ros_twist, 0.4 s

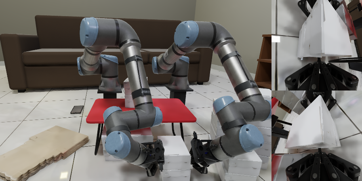R 577 -41 52, -48 57 -67, 79 -5 -62, 0. L 587 97 57, -59 -34 -73, -79 4 62, 1. Camera 1203 -216 569, -95 12 -28, 12 99 1

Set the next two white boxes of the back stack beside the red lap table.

right_twist: {linear: {x: 0.001, y: -0.026, z: 0.005}, angular: {x: 0.00, y: 0.00, z: 0.00}}
right_gripper: {position: 0.000}
left_twist: {linear: {x: 0.007, y: 0.025, z: 0.005}, angular: {x: 0.00, y: 0.00, z: 0.00}}
left_gripper: {position: 0.000}
